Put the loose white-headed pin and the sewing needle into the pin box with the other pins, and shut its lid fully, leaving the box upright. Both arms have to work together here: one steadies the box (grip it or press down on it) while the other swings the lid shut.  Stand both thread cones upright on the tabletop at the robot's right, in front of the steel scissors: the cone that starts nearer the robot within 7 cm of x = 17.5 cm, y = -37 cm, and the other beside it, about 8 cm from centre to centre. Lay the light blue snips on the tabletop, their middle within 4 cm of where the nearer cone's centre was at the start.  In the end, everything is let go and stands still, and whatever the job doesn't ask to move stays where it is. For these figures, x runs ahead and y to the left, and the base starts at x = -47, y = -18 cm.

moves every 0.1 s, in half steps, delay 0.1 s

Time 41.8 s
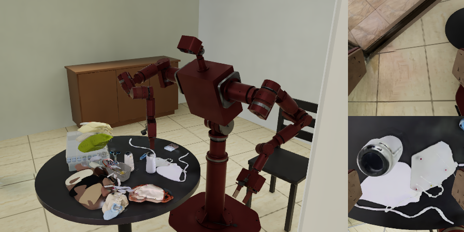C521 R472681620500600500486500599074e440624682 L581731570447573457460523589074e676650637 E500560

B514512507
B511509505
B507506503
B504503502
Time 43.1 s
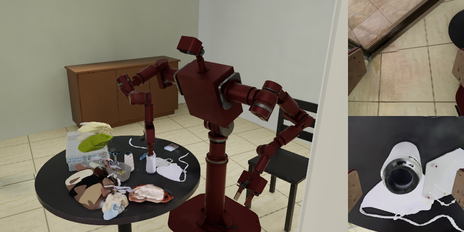C521 R470687613500600500485500599074e439626677 L581731566447573457459523588074e676650634 E500560

R498526499500500503492
R500528500
R502528501
R500514500
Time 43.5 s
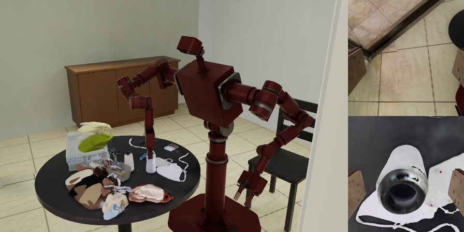C521 R470693613499600500485500599068e440629677 L581731566447573457459523588074e676650634 E500560

R500514500500500500489
R500524500500500500489
R500516500500500500465
R500504500500500500467
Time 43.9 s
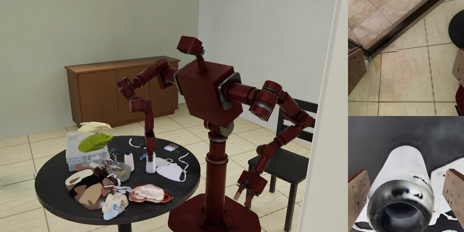C521 R470696613499600500485499599044e440631677 L581731566447573457459523588074e676650634 E500560

R500500500500500500482
R500500500500500500482
R500500500500500500482
R500486500
R500472500
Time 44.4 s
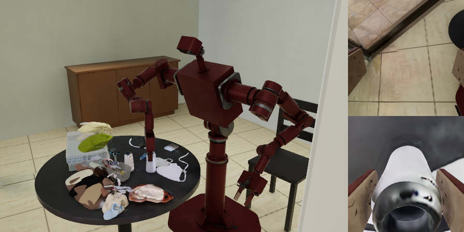C521 R469696613499600501485499599044e439630678 L581731566447573457459523588074e676650634 E500560

R485448524
R472428547
R464424553
R465426554
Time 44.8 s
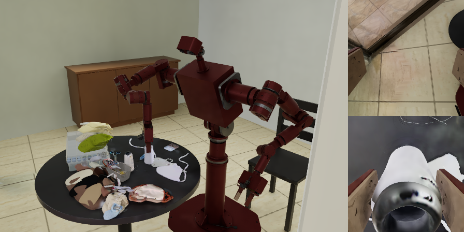C521 R466682621499600500485499599044e434625681 L582731566447573457459523588074e676650634 E500560

R480458530
R493490505e489486507
Re495490503
hold
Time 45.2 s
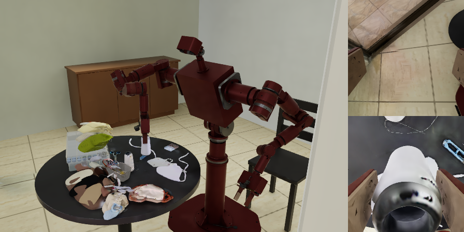C521 R463677625499600500485499599044e429622684 L581731566447573457459523588074e676650634 E500560

hold
hold
R491500508e490498509
R471500528497500500490e466492534
R447500555e443484562
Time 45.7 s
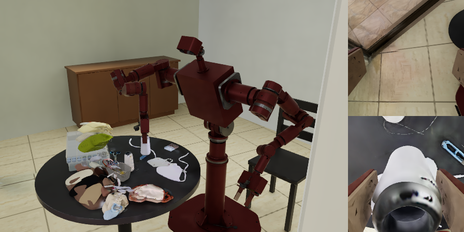C521 R460677628499600499485500599044e425620689 L582731566447573457459523588074e676650634 E500560

R432500581499500502490e430478587
R434500601e428474604
R446502614e436472611
R459504614504502498490e448474608
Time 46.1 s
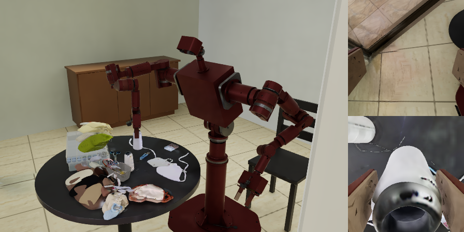C521 R448677648498600499484501599043e412616707 L582731566447573456459523588074e676650634 E500560

R473504595e465478588
R488502558501502498490e482486556
R496500523e494494523
R499500504
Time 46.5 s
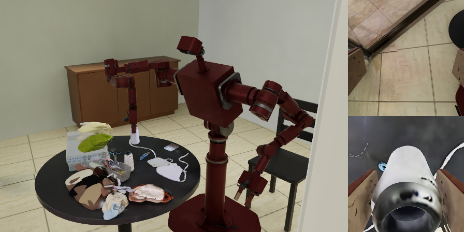C521 R444677662500600501486499599043e406612721 L582731566447573457459523588074e676650634 E500560

hold
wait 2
R484508513e496494517
R448526547502498501490e485478565
R412544590502498504490e482462618
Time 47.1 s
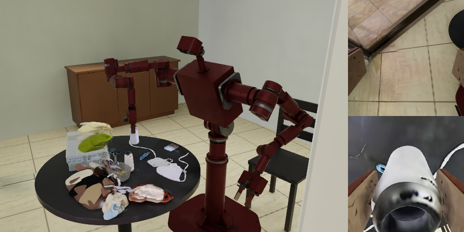C521 R439680666499600501484499599043e405610730 L582731566447573456458523588074e676650634 E500560

R400554622e489454653
R413552634e506458660
R441542620498504496490e517470638
R471526578498504496490e518482591
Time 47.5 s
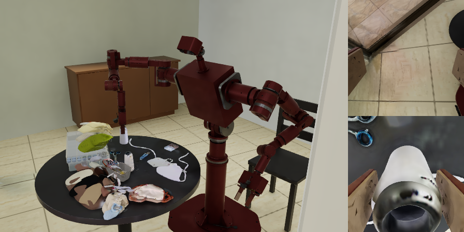C521 R421691693499600501483499599043e404603755 L582731566447573456458523588074e676650634 E500560

R490510531e509494533
R499502504
hold
hold
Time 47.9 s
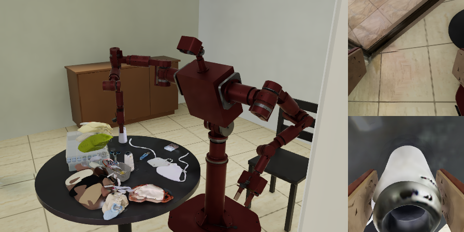C521 R420692698500600501485499599043e406601764 L581731566447573457459523588074e676650634 E500560

hold
R498512499
R497524497
R498516499
R501508498
R501508498
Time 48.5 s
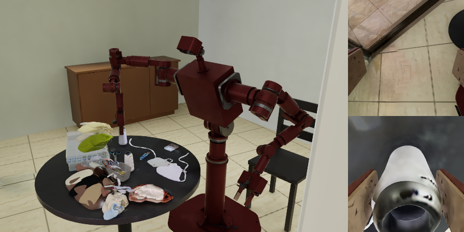C521 R420696697500600501485499599043e406602763 L581731566447573457459523588074e676650634 E500560

R500506500498500499514
R500502500498500499513
hold
hold
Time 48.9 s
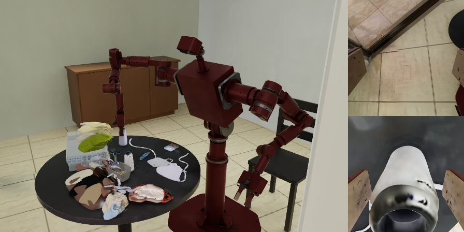C521 R420696697500600500485500599057e406602764 L581731566447573457459523588074e676650634 E500560

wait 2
R500456500
R500412500
R504420480499500502517
R508442462499500502517
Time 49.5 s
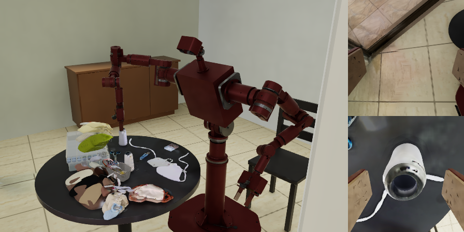C521 R420684696500600500485500599070e406598763 L581731566447573457459523588074e676650634 E500560

R509450458
R509450458
R505472475
R502494494e501488490
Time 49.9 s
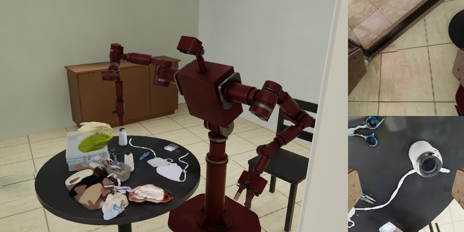C521 R422674687500600499484501599074e406594757 L582731566447573457459523588074e676650634 E500560

Re501490496
hold
hold
hold
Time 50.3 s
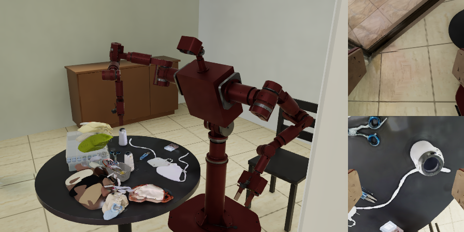C521 R422675688500600500485500599074e406592755 L582731566447573457459523588074e676650634 E500560

R499500492e499498489
R493500471e496498468
R489502444502500501500e493498440
R490506421e495500412
R493510398502500501500e500502393
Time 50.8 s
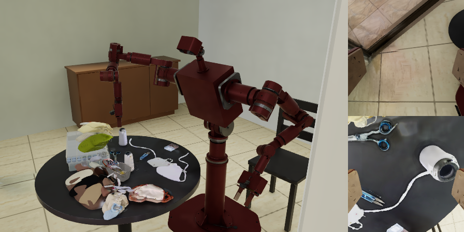C521 R420675677499600501486499599074e406592744 L581731566447573457459523588074e676650634 E500560

R502512382e509506377
R515516372e519510368
R529518368e532514365
R540520370e543518367
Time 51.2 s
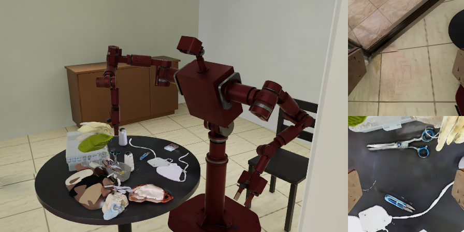C521 R422678650499600501486499599074e410595718 L581731566447573457459523588074e676650634 E500560

R551520376e552520374
R559520388e559522388
R562518403e561520405
R558516424e554516425
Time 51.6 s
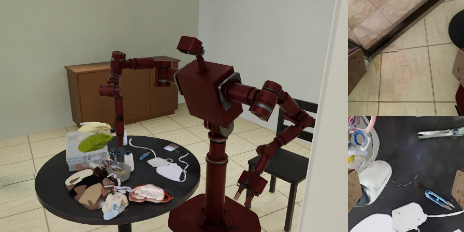C521 R433683625499600501486499599074e420598695 L581731566447573457459523588074e676650634 E500560

R546510447498498499500e542512449
R528506469e525506474
R509502489e510502488
hold
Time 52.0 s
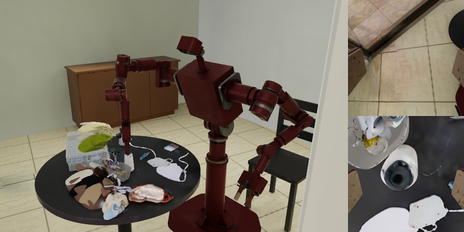C521 R440684617499600500485500599074e427601686 L582731566447573457459523588074e676650634 E500560

hold
hold
hold
R501512496500500500492
R502524494501500498492
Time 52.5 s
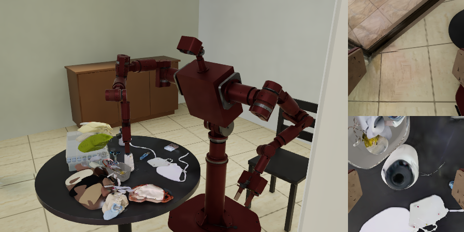C521 R440685617500600500485500599069e427601686 L582731566447573457459523588074e676650634 E500560

R504526495
R504526495
R502526494
R502526494
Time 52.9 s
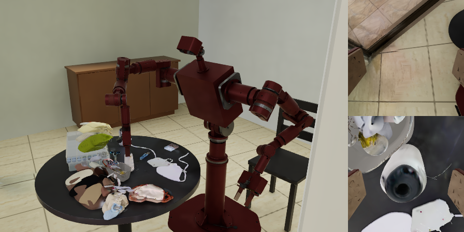C521 R441691616500600501485499599067e428605684 L582731566447573457459523588074e676650634 E500560

R503520497
R500520500500500500489
R500524500500500500489
R502516501
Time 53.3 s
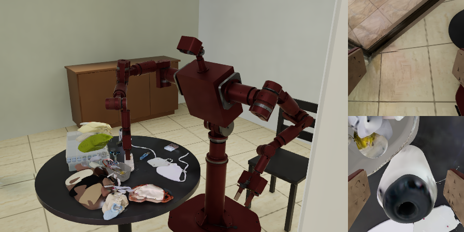C521 R441696615500600501485499599058e429607684 L582731566447573457459523588074e676650634 E500560

R500504500500500500467
R500500500500500500468
R500500500500500500483
R500500500500500500483
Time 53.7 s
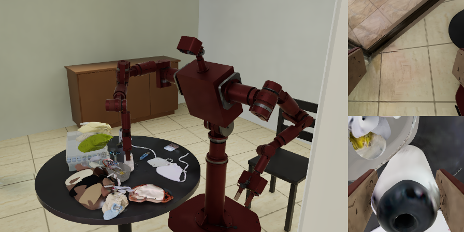C521 R441696616500600501485499599043e429608684 L582731566447573457459523588074e676650634 E500560

R500498500499500502483
R500484500
R500472500
R495452525
R490436549
